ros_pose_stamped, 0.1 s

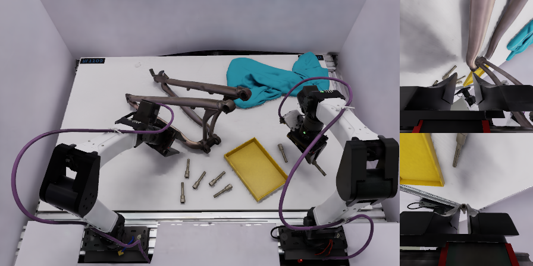R 231 -321 96, -8 -5 -100, 58 -81 0, 17. L 299 114 71, 33 -40 -86, 69 -52 50, 43. Camera -176 24 953, 51 1 -86, 0 -100 -2
right_pose: {position: {x: 0.2312, y: -0.3208, z: 0.0964}, orientation: {x: 0.951, y: 0.304, z: -0.047, w: 0.012}}
right_gripper: {position: 0.0173}
left_pose: {position: {x: 0.2987, y: 0.1142, z: 0.0708}, orientation: {x: 0.869, y: 0.417, z: 0.064, w: 0.259}}
left_gripper: {position: 0.0429}

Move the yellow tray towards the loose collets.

right_pose: {position: {x: 0.2312, y: -0.3208, z: 0.0964}, orientation: {x: 0.951, y: 0.305, z: -0.048, w: 0.012}}
right_gripper: {position: 0.0000}
left_pose: {position: {x: 0.3137, y: 0.1094, z: 0.0705}, orientation: {x: 0.869, y: 0.399, z: 0.070, w: 0.284}}
left_gripper: {position: 0.0435}
